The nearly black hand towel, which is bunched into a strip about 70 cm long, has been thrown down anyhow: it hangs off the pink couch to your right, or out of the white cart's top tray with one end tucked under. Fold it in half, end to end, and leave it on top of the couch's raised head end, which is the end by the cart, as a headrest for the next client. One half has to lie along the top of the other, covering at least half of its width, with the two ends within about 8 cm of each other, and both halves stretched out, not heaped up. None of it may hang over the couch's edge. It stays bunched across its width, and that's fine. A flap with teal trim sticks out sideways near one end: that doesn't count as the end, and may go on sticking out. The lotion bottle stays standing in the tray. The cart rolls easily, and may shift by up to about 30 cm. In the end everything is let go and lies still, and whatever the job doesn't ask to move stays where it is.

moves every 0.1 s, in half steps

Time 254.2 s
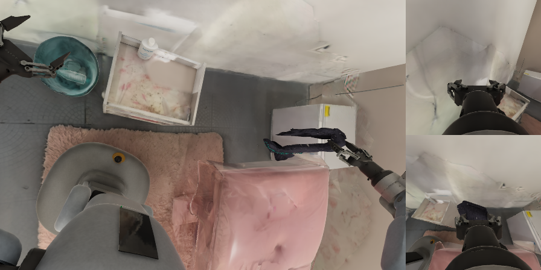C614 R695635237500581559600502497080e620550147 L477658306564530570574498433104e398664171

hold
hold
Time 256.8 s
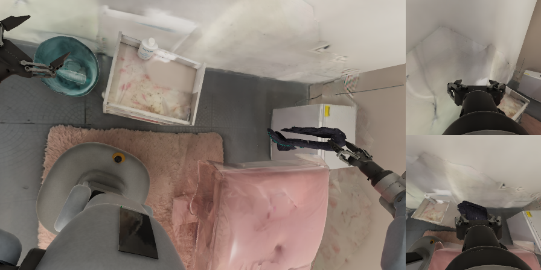C614 R695635237500581559600502497080e620550147 L477658306564530570574498433104e398664171

hold
hold
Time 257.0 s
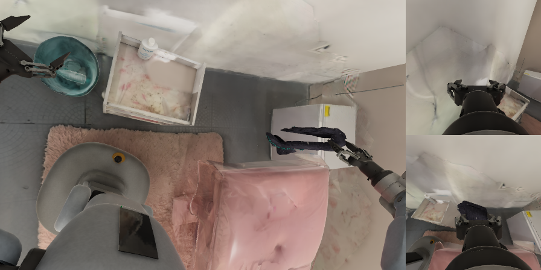C614 R695635237500581559600502497080e620550147 L477658306564530570574498433104e398664171

hold
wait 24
R500514492498502501490
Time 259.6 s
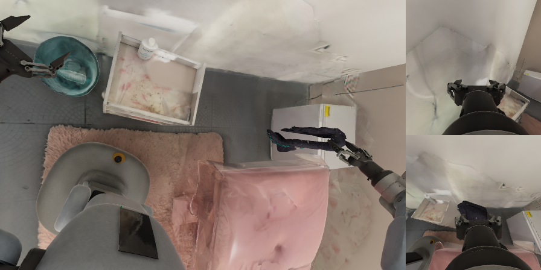C614 R695635237501581559600502497080e620550147 L477658306564530570574498433104e398664171

R501528483496502501490
R498558465490500501490
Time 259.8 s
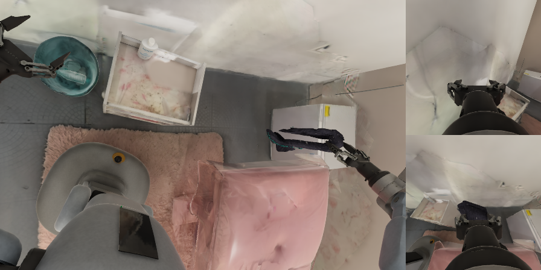C614 R695638235501582558600501496080e621550146 L477658306564530570574498433104e398664171

R499578452485500500490
R496590437484500502490
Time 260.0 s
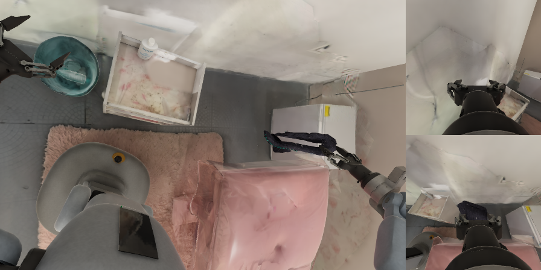C614 R696646230501585553600501496080e622551146 L477658306564530570574498433104e398664171

R496592428484500502490
R497578418488500501490
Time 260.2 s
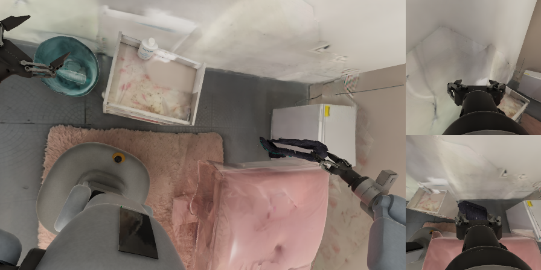C614 R696655222501587549600501496080e622553145 L477658306564530570574498433104e398664171

R495564410490500501490
R497544403492500500490
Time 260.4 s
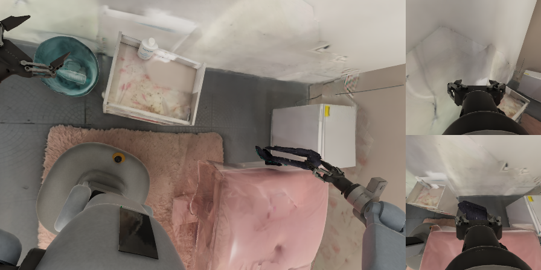C614 R696661212501589546600501496080e623554142 L477658306564530570574498433104e398664171

R495532404494500500490
R495526402494500502490
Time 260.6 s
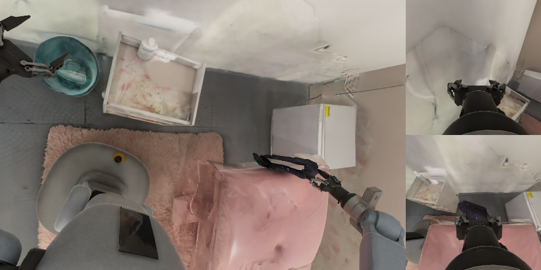C614 R696664202501590544600501496080e622553138 L477658306564530570574498433104e398664171

R494526400494500502490
R496524399494500502490
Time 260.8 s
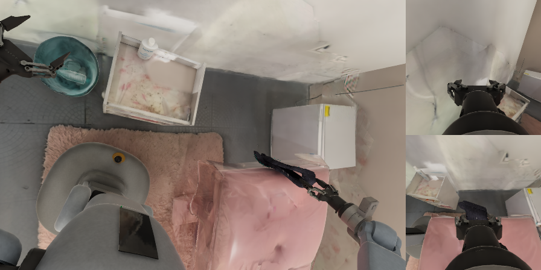C614 R696666192501591542600501496080e621553134 L477658306564530570574498433104e398664171

R496524399494500502490
R496524399
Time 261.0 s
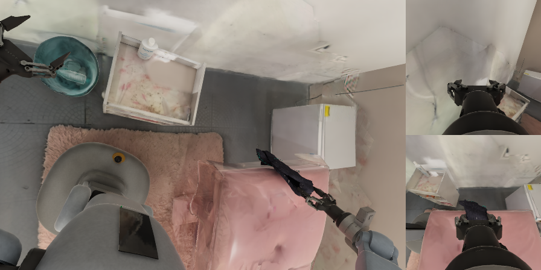C614 R695668185501591541600501496080e620553132 L477658306564530570574498433104e398664171

R496526397494502502490
R496526397494502500490
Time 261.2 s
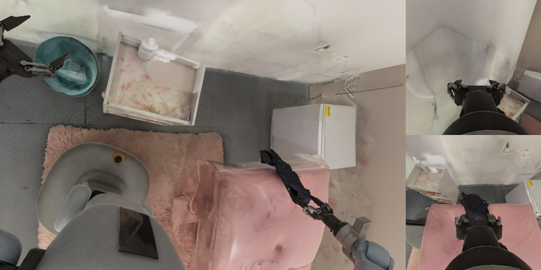C614 R695671172501592539600501496080e620554129 L477658306564530570574498433104e398664171

R498524399494500500490
R498526397
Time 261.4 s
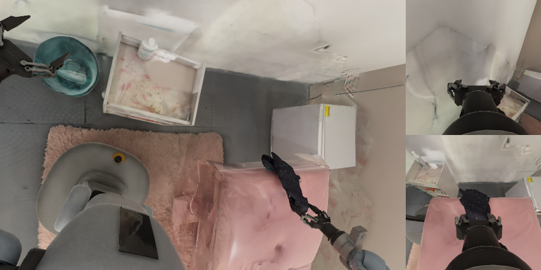C614 R695674162500593538600501496080e619554127 L477658306564530570574498433104e398664171

R501526394
R503524393496502499490
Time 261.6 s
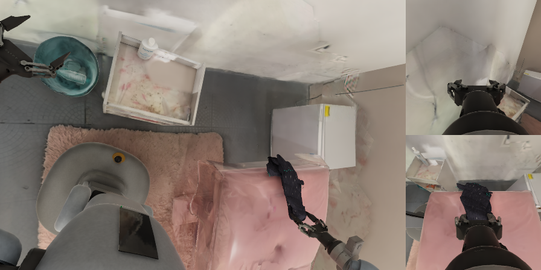C614 R695677152500593537600501496080e620556124 L477658306564530570574498433104e398664171

R501524394494502500490
R501524394
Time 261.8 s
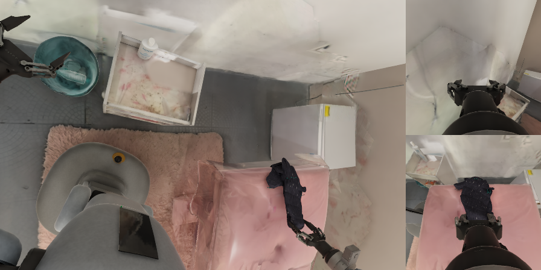C614 R694679142501593536600501496079e620558122 L477658306564530570574498433104e398664171

R501524394496500501490
R503524393496502499490
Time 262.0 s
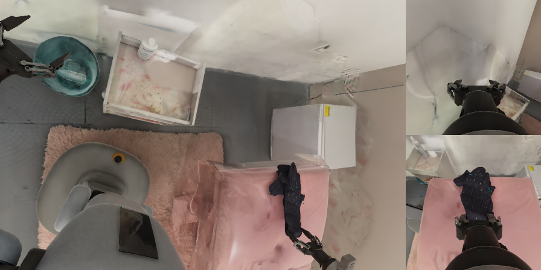C614 R694682131500594535600501496079e621561120 L477658306564530570574498433104e398664171

R503522395496502499490
R502522404
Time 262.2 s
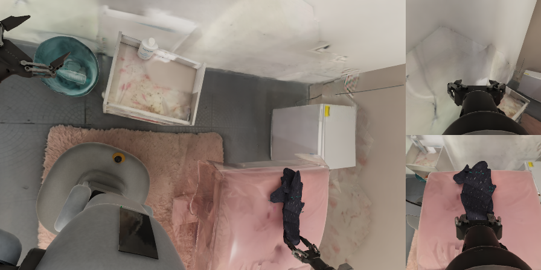C614 R694684122500594534600501496079e622564118 L477658306564530570574498433104e398664171

R504520418496500499490
R503518430
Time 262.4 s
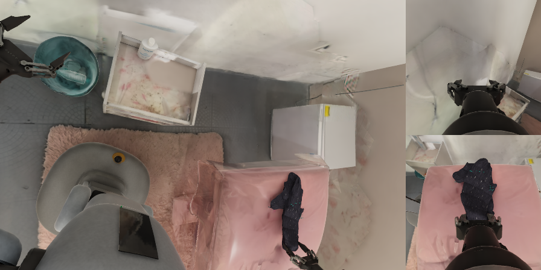C614 R694687114500594533600501496079e623567117 L477658306564530570574498433104e398664171

R501516439
R501516446
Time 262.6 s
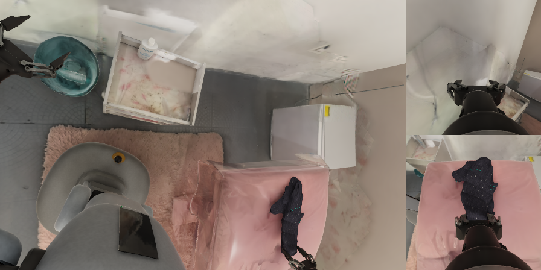C614 R694688109500594533600501496079e624570116 L477658306564530570574498433104e398664171

R502516448
R503512460
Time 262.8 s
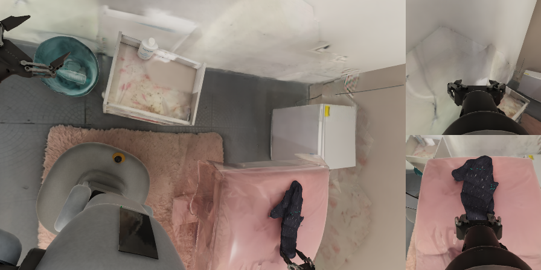C614 R694690104500594533600501496079e624573115 L477658306564530570574498433104e398664171

R502508470
R502502485e496508485
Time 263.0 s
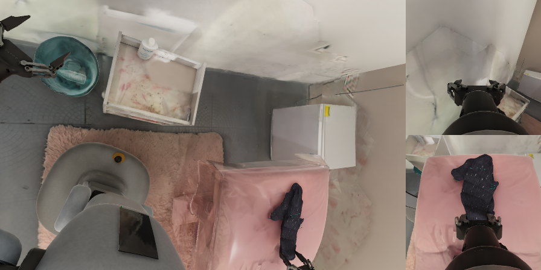C614 R694691102500595533600501496079e625575114 L477658306564530570574498433104e398664171

R500500492e494502487
hold
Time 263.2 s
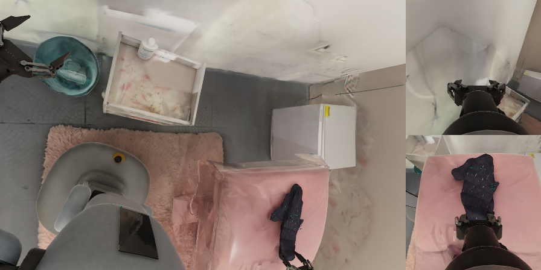C614 R694691102500594533600501496079e624575113 L477658306564530570574498433104e398664171

hold
hold
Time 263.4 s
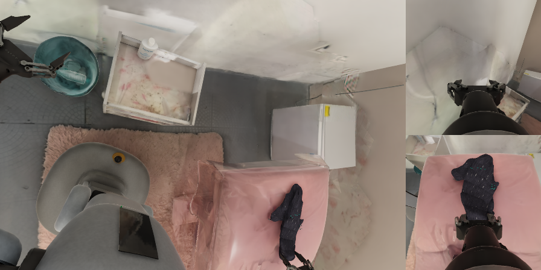C614 R694691102500594533600501496079e624575113 L477658306564530570574498433104e398664171

hold
R499498498500500500525
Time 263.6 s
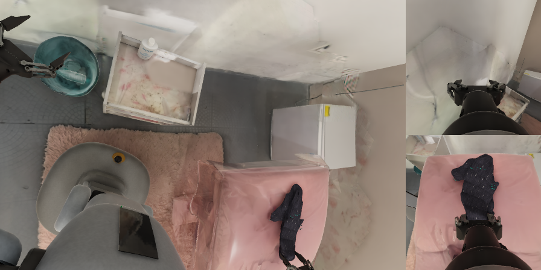C614 R694691102501594533600501496080e624575113 L477658306564530570574498433104e398664171

R499500498500500500525
R500500500500500500521
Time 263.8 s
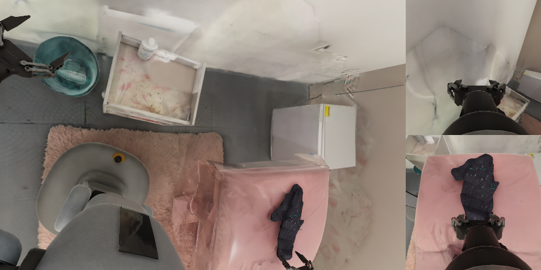C614 R694691101501595533600501496098e624575113 L477658306564530570574498433104e398664171

R500500500500500500508
hold
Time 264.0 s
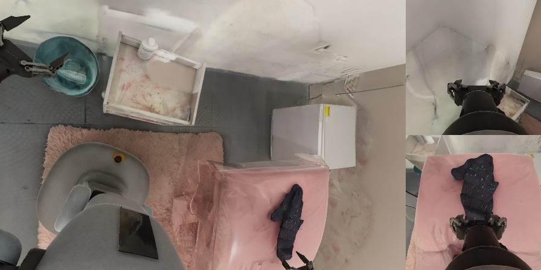C614 R694691101501595533600501496102e624575113 L477658306564530570574498433104e398664171

hold
hold
